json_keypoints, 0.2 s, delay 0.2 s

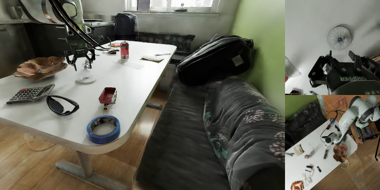R 601 193 46, 0 -1 -100, -96 28 0, 72. Camera 263 -508 317, 66 55 -51, 65 -76 3
{"arm": {"points": [600.8, 194.4, 165.7, 644.9, 180.1, 45.8, 556.1, 205.7, 45.7]}}

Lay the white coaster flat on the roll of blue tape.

{"arm": {"points": [603.6, 195.0, 160.7, 648.0, 181.9, 40.8, 559.5, 207.0, 40.6]}}
